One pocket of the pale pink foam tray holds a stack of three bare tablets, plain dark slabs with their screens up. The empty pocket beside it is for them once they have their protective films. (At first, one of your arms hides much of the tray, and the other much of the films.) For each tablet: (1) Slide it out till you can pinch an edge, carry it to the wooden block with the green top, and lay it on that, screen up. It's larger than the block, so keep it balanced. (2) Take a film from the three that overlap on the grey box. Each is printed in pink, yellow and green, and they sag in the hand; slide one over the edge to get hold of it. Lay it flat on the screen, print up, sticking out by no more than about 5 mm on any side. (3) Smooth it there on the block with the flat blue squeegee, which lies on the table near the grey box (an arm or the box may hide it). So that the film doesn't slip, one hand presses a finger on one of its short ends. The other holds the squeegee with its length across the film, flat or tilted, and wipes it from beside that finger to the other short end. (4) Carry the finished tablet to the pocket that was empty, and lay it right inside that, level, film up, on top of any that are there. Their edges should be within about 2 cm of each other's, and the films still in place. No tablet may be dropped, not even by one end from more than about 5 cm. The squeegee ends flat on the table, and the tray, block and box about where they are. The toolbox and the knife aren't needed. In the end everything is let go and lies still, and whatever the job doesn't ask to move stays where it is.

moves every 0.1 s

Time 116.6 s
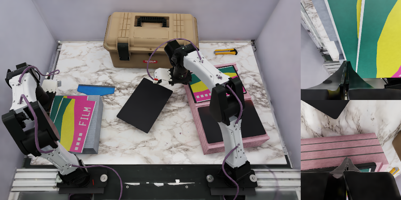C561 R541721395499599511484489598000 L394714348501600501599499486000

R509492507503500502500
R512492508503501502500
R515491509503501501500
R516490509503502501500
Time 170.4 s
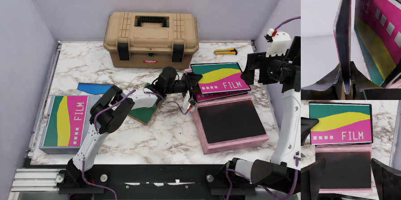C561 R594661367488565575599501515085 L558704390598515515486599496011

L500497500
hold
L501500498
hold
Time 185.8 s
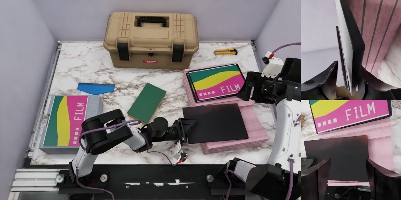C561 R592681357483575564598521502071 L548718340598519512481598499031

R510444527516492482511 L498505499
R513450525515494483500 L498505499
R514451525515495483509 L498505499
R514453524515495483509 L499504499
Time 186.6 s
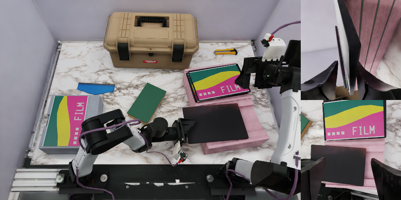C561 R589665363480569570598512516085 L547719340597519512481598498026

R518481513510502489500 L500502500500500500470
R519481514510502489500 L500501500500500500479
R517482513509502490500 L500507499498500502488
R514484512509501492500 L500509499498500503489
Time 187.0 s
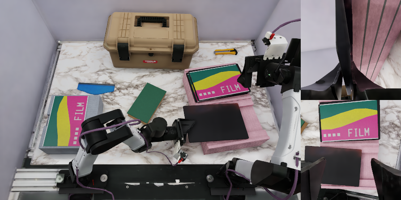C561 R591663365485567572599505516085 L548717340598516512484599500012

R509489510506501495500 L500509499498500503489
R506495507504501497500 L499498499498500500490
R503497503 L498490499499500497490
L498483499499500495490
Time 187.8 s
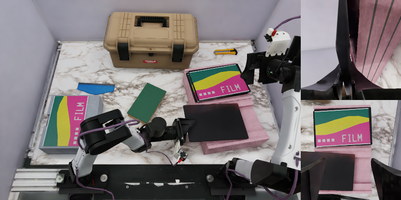C561 R594660367488564576599499516085 L547715340598514512486599499010

R499501498 L497475499501500492491
R498501499 L497473499501500491491
R498501499 L498470500501500491491
R498501499 L498470500501500491491
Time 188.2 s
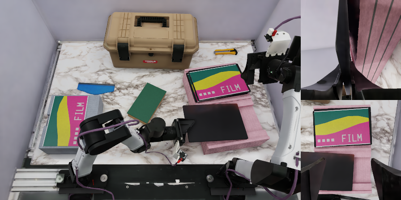C561 R594660367489564576599499515085 L547715340598513512487599499010

R498501499 L499468500501500490491
R498501499 L499466500501500489491
R498501499 L499467501502500489491
R498501499 L499467501502500490491
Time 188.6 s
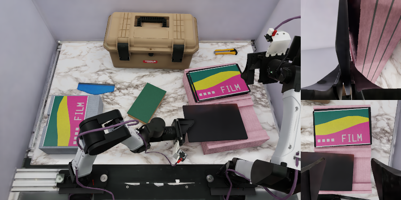C561 R594660367489564576599500515085 L547714340598513512487599499010

R498501499 L499467501502500490491
R498501499 L499467501502500490491
R498501499 L499467501502500490491
R499501499 L500467501502500490491
L500469501502500490491
L501474502502500491492
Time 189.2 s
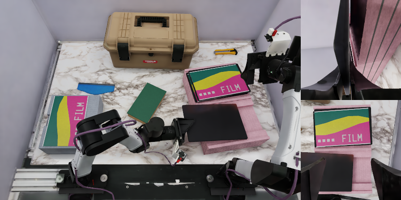C561 R594660367488564576599500515085 L546712339599512512488599496009

R499501499 L502475502504500492492
R499501499 L502476502505500492492
R499501499 L502476501506500492492
L502477501506500492492
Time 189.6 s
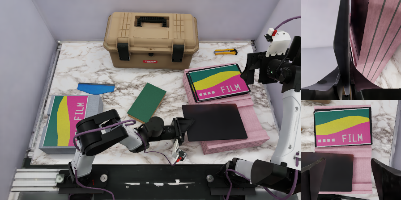C561 R594660367488564576599500515085 L546712340599512512489599495009

L503477501506500493492
L502479501505500493492
L502483501504500494492
L502488501504500496492
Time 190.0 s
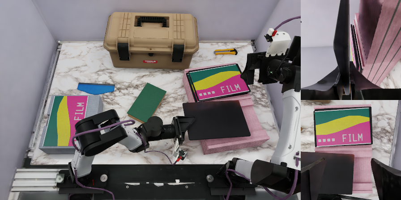C561 R594660367488564576599500515085 L546707340599505512495600498009

L502495501
hold
L502502500
L502503500
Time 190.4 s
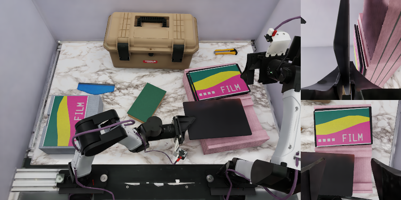C561 R594660367488564576599500515085 L546706340599504512496600500009

L502503500
L502503500
L502503500
L502503500
L502503500
L497499499
L492495499
L480485498
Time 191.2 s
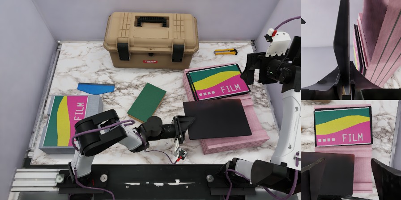C561 R594661367488564576599500515085 L546706340599504512496600500009

L468475497499499501492
L454476499499493500492
L449484502499488501492
L448502506497481503492
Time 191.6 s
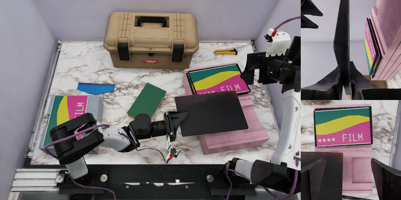C561 R594661367488564576599500515085 L537693339599499515501600503009

L447519512495475506492
L444528518494470507492
L443528520494468507492
L442524519495467505492
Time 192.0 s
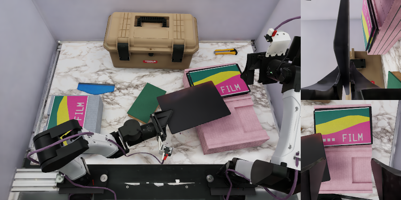C561 R594661367488564576599500515085 L521695343592502540497600501009

L442518518495467504492
L440515517496467502492
L439516517496467502492
L437518517496466502492
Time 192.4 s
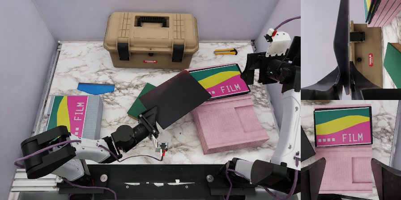C561 R594661367488564576599500515085 L509695347579502561497600500009

L437521517495466503492
L441525514494469504492
L445528512493472504492
L455537508492477506492
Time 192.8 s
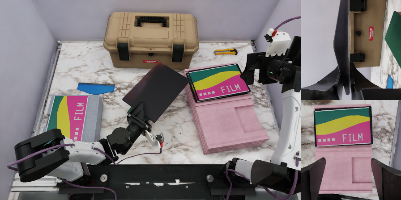C561 R594661367488564576599500515085 L494695352557502582499600498009

L463545505490482507492
L474553502489488509492
L481559500488493509492
L485556498489495509492
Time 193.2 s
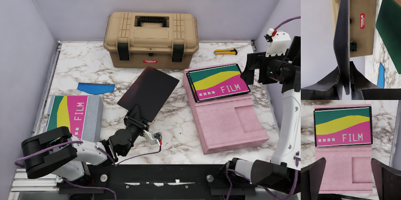C561 R594661367488564576599500515085 L490702354549508587495600493009

L486548497490496507492
L486535498493497504492
L486525498495497502492
L486521498496497502492
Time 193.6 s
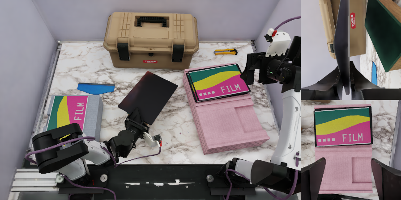C561 R594661367488564576599500515085 L489710354548514587492599488009

L486521497496497503492
L487522497495497504492
L486523497495497504492
L486523497495497505492
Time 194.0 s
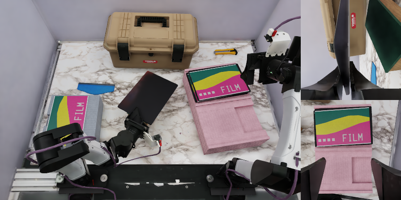C561 R594661367488564576599500515085 L489710353548514587493599488009

L487522497495497505492
L490515499497497504492
L494506500499498502492
L496502501
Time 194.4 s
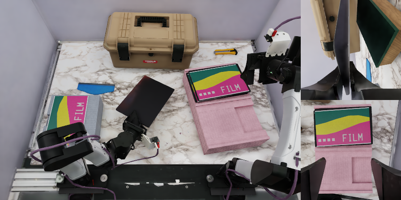C561 R594661367488564576599500515085 L487715353546519587490598484009

L497500501
hold
hold
hold
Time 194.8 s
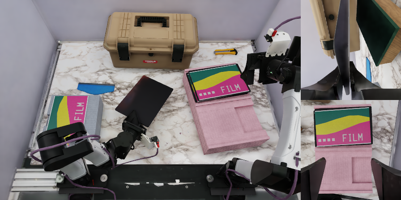C561 R594661367488564576599500515085 L486715353545519587490598484009

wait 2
L501503499
L501507499501500500492
L501510499
L501511499
L502507499
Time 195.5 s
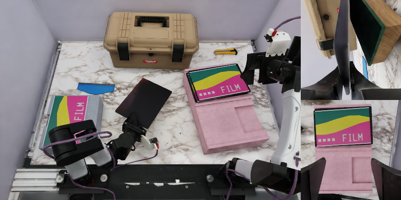C561 R594661367488564576599500515085 L485720353544521587487598483009

L503503499502500496492
L503504499501500497509
L502505498
L501506498499501499514
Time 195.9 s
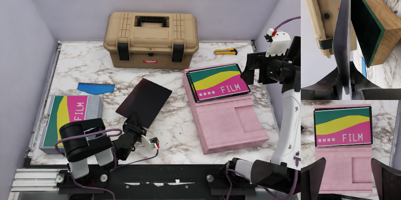C561 R594661367488564576599500515085 L486720353544518588491598484010

L501510497498501501505
L501516496496502503515
L501523495494502505507
L501523494493502505508
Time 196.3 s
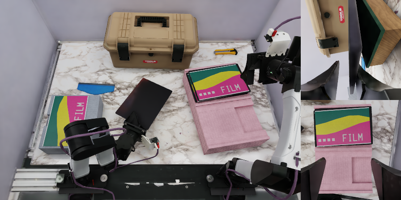C561 R594661367488564576599500515085 L485721354543517588492598485027

L502523494493503504514
L502522494493503504513
L501525494492502505510
L502526494491503505500
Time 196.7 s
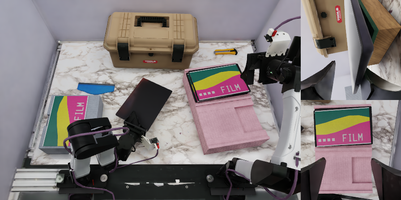C561 R594661367488564576599500515085 L485723353543519588492598483040

L502526494491503505505
L501528494491503506505
L502527493491503507500
L502524493492503507500
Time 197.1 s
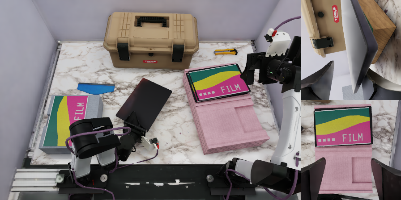C561 R594661367488564576599500515085 L485725353543520588492598481044

L503521494493503506500
L502521494493503506500
L502521494493503506500
L502521494493503506500
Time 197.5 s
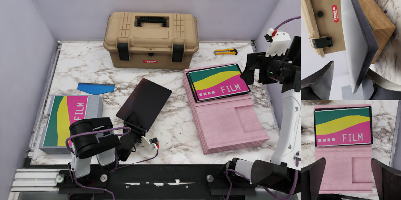C561 R594661367488564576599500515085 L485725353543520588493598481045

L502520495493503507500
L502519495494503507500
L502515496495503506500
L502509497497502504500
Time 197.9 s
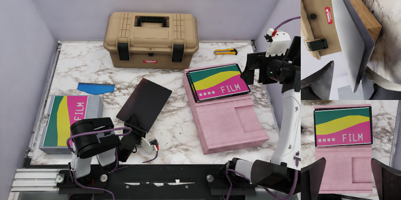C561 R594661367488564576599500515085 L485729352543526586489597476045

L501505499499501503500
L499505500499501503500
L498503500
L498503500
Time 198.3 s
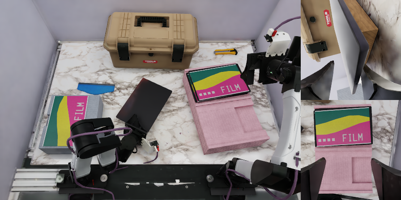C561 R594661367488564576599500515085 L486729352545527585488596476045

L498502500
L498501500
L498500500
hold
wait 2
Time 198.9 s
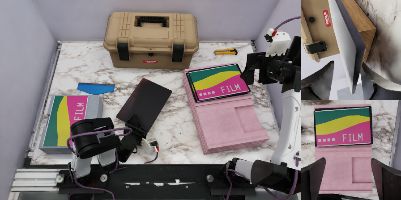C561 R594661367488564576599500515085 L486730352544528585487596475045

hold
hold
hold
L497500497
L496500494
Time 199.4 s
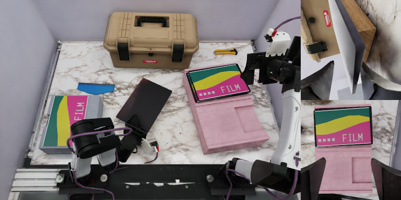C561 R594661367488564576599500515085 L486730352544528585486596476045

L492500486499499501500
L487500479498499501500
L485497475497498500500
L482495475497497499500
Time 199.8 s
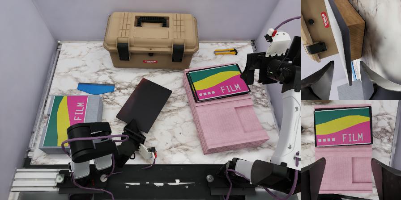C561 R594661367488564576599500515085 L484731346546531583482595475045

L483490481495495499500
L483488485494495501500
L484486490492494504500
L484488492490495507500
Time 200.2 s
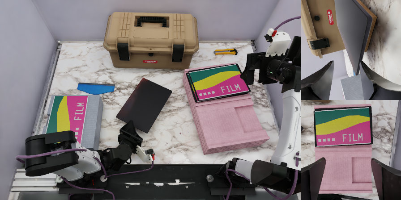C561 R594661367488564576599500515085 L482722341547530583489595472045

L485493493489496511500
L487493493488496512500
L484494499486494513500
L482493505485491512500
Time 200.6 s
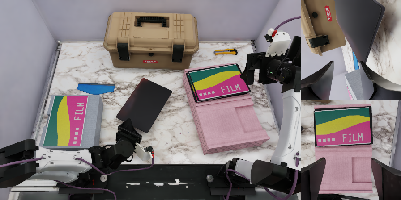C561 R594661367488564576599500515085 L480716340543539581484592464045

L473492518482483510488
L463491529479476508488
L449491537475468505479
L440493540472464503487
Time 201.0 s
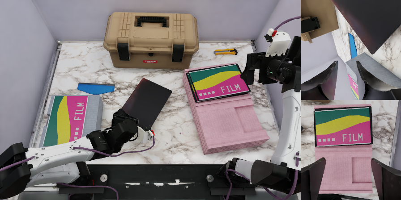C561 R594661367488564576599500515085 L470710352519555581491583446027

L430496534470461499481
L424498527469459496489
L420500514470458492488
L419500504470457489495
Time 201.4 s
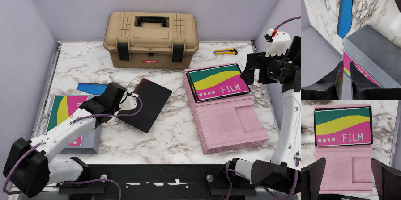C561 R594661367488564576599500515085 L446706366487574566522567429009

L419502492472455485495
L421502484473454482500
L424504474475453480495
L428504467477452478500
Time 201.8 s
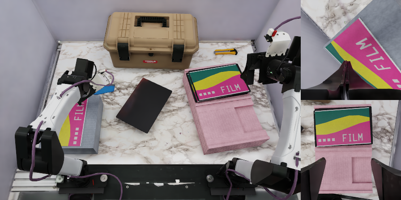C561 R594661367488564576599500515085 L422706367474587541559548435000

L433504458479450476500
L439502453481449474500
L447503451484451474500
L455504452487454474500
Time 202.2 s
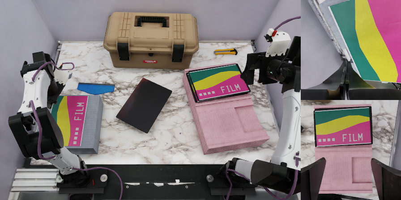C561 R594661367488564576599500515085 L394708357481598511595521476000

L471513462490467480500
L482520473493478485500
L495520485496489490500
L500517493498495493500
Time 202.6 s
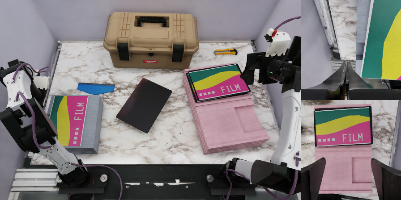C561 R594661367488564576599500515085 L384713350491600502600509497000

L503511494499497495500
L503508494499498496500
L505505494498498496500
L505504493498498497500
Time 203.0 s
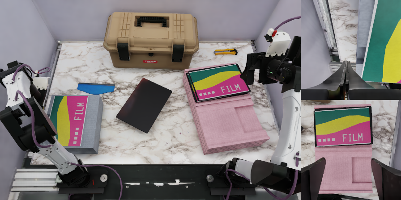C561 R594661367488564576599500515085 L384714351492600503600508498000

L505504492497498497500
L505503492497498497500
L505502493498499497500
L504502494498499497500
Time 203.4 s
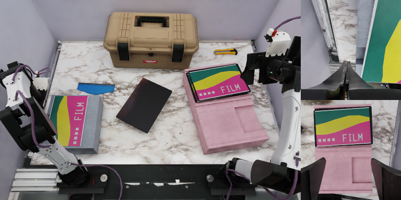C561 R594661367488564576599500515085 L384715350493600503600507498000

L504501494498499498500
L503500496
L502500497
hold
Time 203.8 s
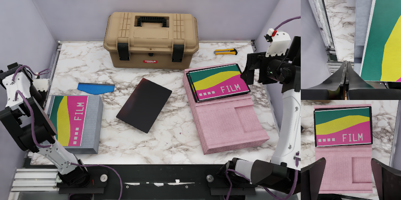C561 R594661367488564576599500515085 L385715349495600501600505499000

hold
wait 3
R497502506501496499500 L500502501
R493504512502493497500 L500504501
R482510528505484493500 L500506501
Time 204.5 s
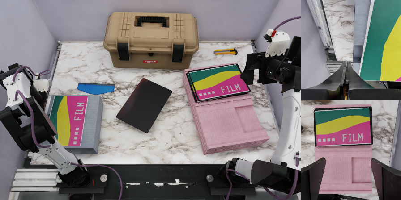C561 R593661368487564575598499517085 L385716348496600500600504499000

R471516543508476489500 L499507502
R460520554511469486494 L497508504
R455521559514466485494 L497508505
R449519557518465485492 L496508506
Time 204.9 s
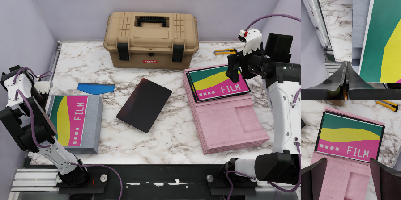C561 R581669380472563573589488544080 L386718348496600499600504499000

R445516555520465485500 L496509506
R438516549522465485494 L496509506
R434515545523465486500 L497510506
R430517537524466487494 L497507506
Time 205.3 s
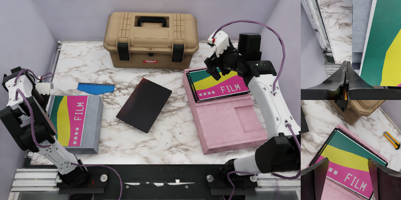C561 R562677392455557569566469568074 L386720348496600499600504499000

R427517532525466488500 L497505506
R424517524526466489493 L500502507
R422517519527466490495 L505502506
R420517510527467491494 L509502506
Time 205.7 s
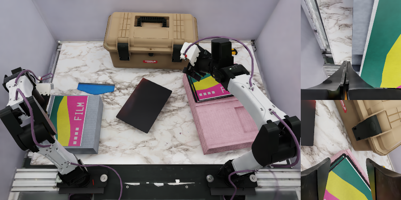C561 R539686397439551561536450579067 L386721347496600499600504500000

R419516504528467493500 L512501506
R418516495528467494494 L514498507503501502500
R418515489529468495500 L515496507503500502500
R420515480529468497493 L519496506504500502500
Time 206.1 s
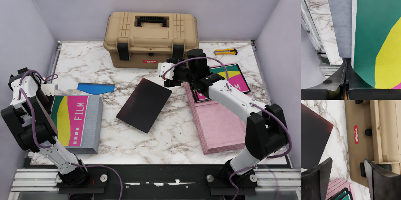C561 R514694393425545548507432573060 L390722348496600498600504500000

R421515473530469498500 L522495507504500502500
R424514465530469500494 L524495506504500501500
R426513460530470501500 L524495506504500501500
R431511452530470502494 L523495506504499501500
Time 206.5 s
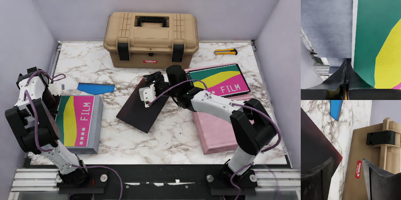C561 R491701381413538532484417554054 L397722348496600498600504499000

R434510447531470504500 L523495506504499501500
R440509440531471505494 L523495506504499501500
R444509435530471507500 L523494506504499501500
R451511437528474507495 L521494505504499501500
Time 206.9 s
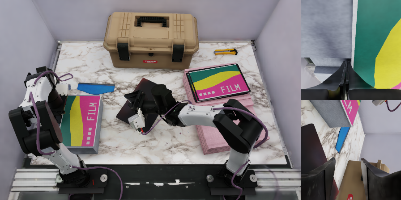C561 R475707364407532516474408530049 L403722348496600498600504499000

R457511441526476508500 L520494505504499501500
R463515460520484508500 L516494505504500501500
R467520475515489507500 L514495504503500501500
R474519490509495506500 L511495504503500501500
